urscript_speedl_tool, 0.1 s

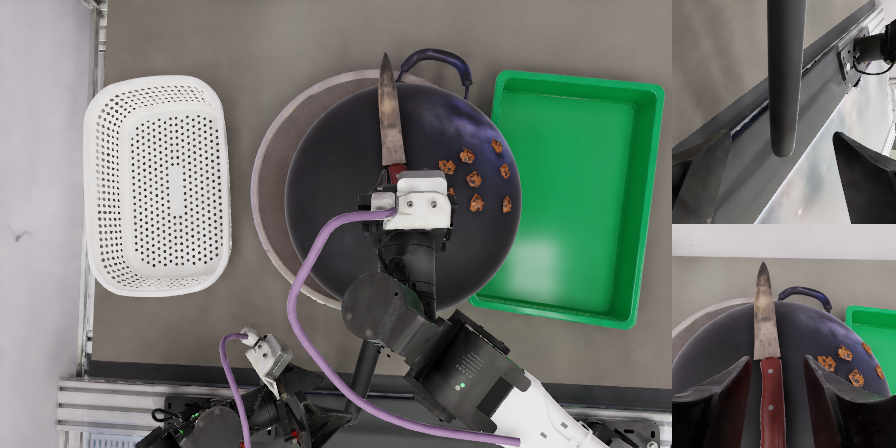R 10 581 80, 1 28 96, 100 -1 0, 44. L -103 753 -224, 82 47 31, 56 -73 -38, 85. Camera 857, -12 99 4, 99 12 0

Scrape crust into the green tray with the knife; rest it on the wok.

speedl(in_tool([-0.030, -0.022, 0.029, 0.12, -0.03, -0.01]), a=5) # right
rq_move(124) # right
speedl(in_tool([0.045, 0.050, 0.053, -0.22, 0.17, 0.06]), a=5) # left
rq_move(1) # left
